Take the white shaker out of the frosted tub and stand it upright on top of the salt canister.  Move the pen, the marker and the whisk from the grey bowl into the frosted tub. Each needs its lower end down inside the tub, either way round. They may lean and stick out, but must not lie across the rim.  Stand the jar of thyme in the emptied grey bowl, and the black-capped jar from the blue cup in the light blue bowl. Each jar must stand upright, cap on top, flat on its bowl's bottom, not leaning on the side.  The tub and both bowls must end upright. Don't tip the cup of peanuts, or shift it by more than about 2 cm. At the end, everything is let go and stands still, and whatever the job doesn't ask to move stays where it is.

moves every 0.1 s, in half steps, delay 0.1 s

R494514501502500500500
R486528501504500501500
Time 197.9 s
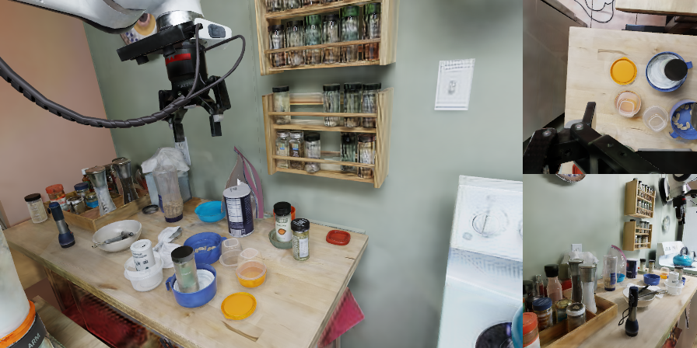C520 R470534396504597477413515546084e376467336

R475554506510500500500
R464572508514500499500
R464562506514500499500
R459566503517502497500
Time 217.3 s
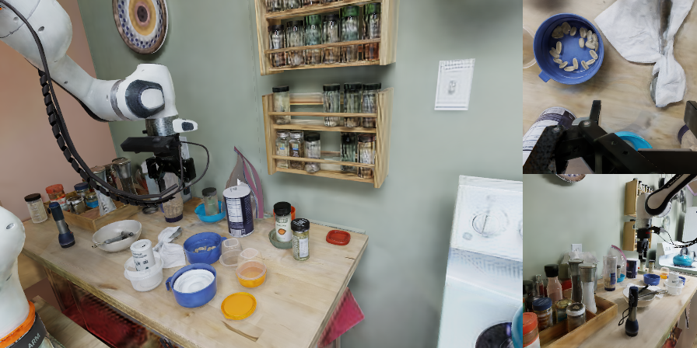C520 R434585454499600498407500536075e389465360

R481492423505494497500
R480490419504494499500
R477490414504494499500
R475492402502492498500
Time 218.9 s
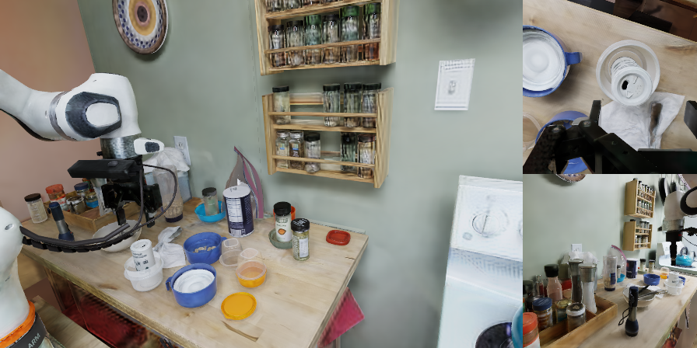C520 R420588418497600493404499528075e375469328

R509514494507496497500
R511518496507498497500
R511520496505498497500
R511522496505498497500
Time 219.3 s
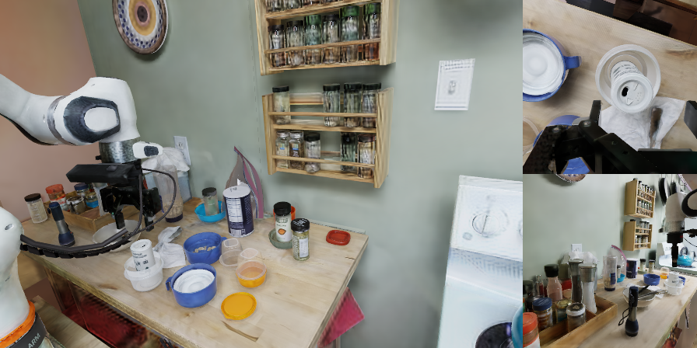C520 R420590417497600493404499528075e375469327

R513518498505498497500
R512514500505498497500
R514510501
R514508503
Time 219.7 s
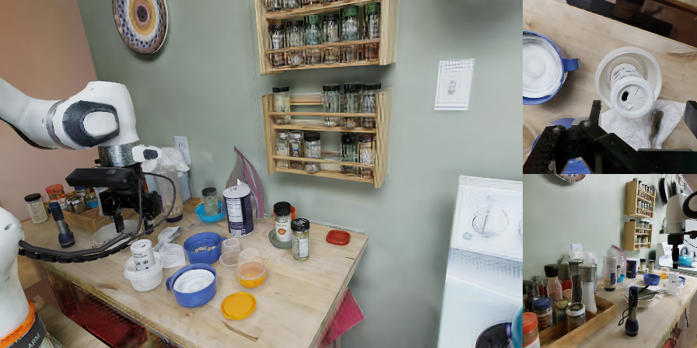C520 R419592417498600493404500527075e375469327

R514506503
R514506503
R512506500
R506504499
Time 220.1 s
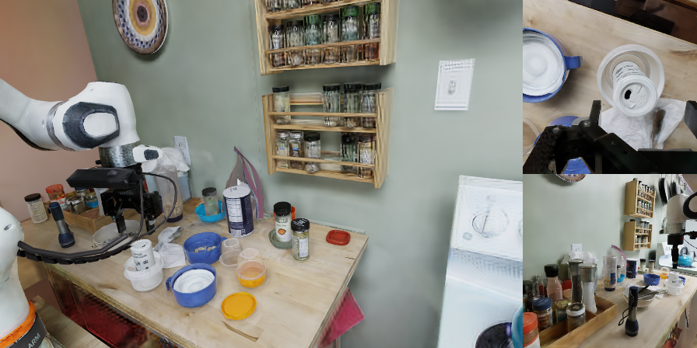C520 R420592417499600494404500527075e375469327

R504502501
R500500500
hold
hold
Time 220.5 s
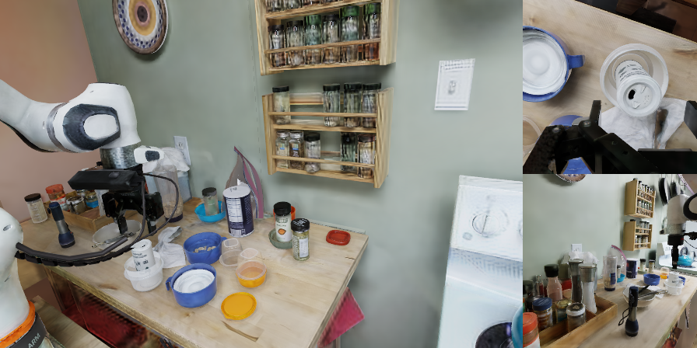C520 R421592417499600495404500527075e375469328

R500514500500500500509
R498530500500500500509
R498544498500500500507
R499550496
R498548498
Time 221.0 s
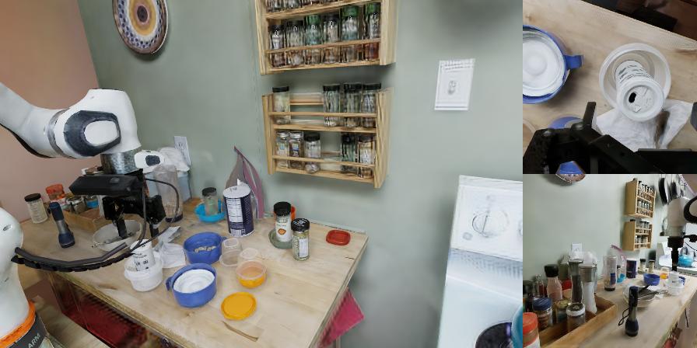C520 R421597417499600496404500526084e376468330

R500540498
R502530500
R502524500
R502520500
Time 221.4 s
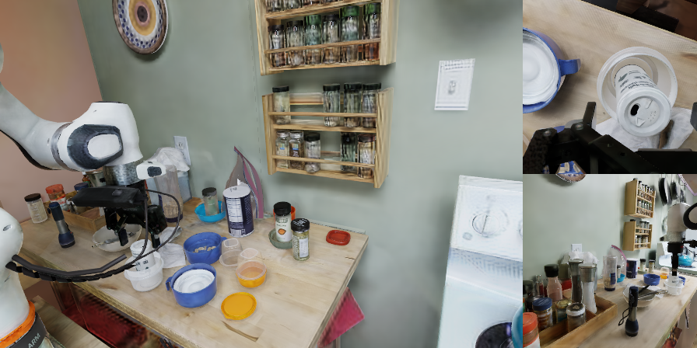C520 R421602416499600496403500526084e378466335

R502520498
R500520498
R500518498
R500514498
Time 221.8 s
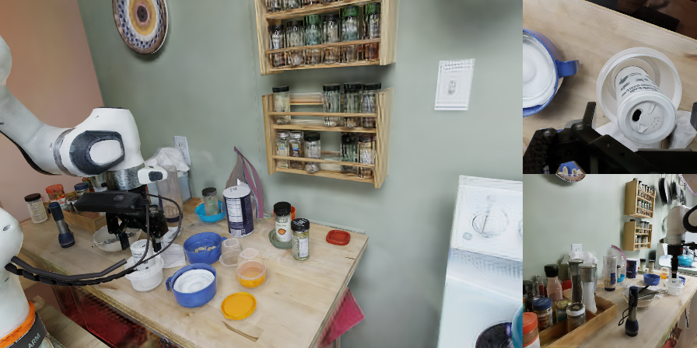C520 R421605416499600496403500526084e380466338

R502508500
hold
hold
hold
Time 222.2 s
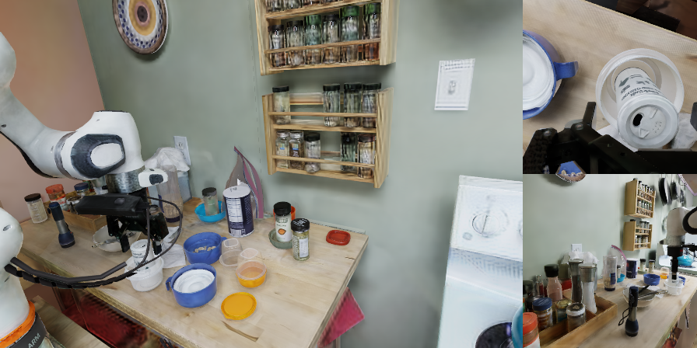C520 R421606416499600495403500526084e380466339

hold
R502498500500500500460
R502498500500500500460
R500498500500500500460
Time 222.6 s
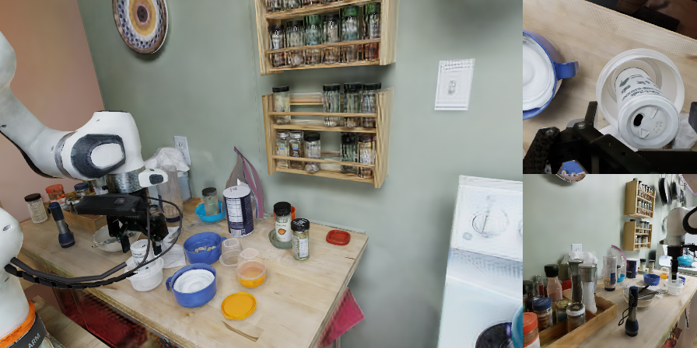C520 R421606416499600495403500526071e380466339

R500498500500500500460
R500498500500500500460
R500498500500500500460
R500498500500500500460
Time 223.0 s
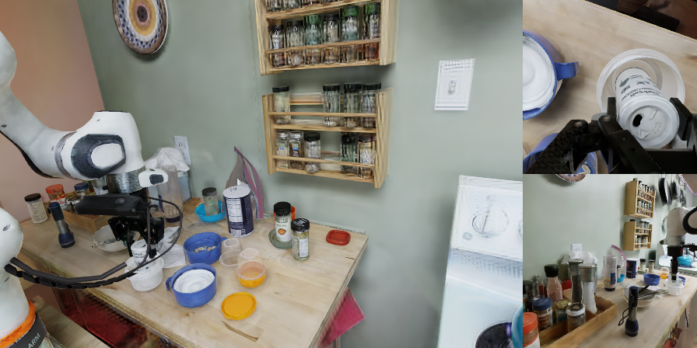C520 R421606416499600495403500526049e380466339

R500498500500500500460
R500498500500500500460
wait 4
R500482500
R500466502
R498432500
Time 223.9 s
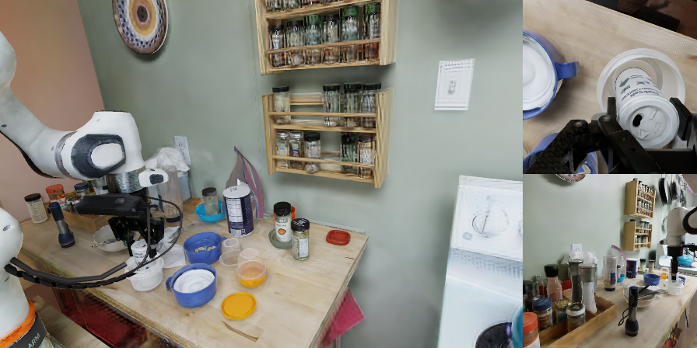C520 R421606416499600495404500526049e379466337

R498402500
R501368504
R503346507
R520346526
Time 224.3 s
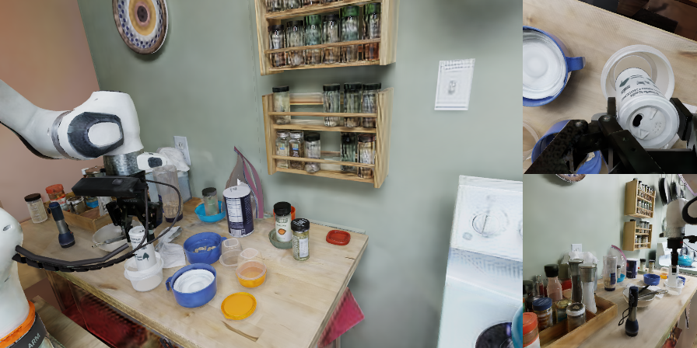C520 R422591417499600494404501527049e376468329

R537354543
R553396556
R562434562
R567466567493498505490
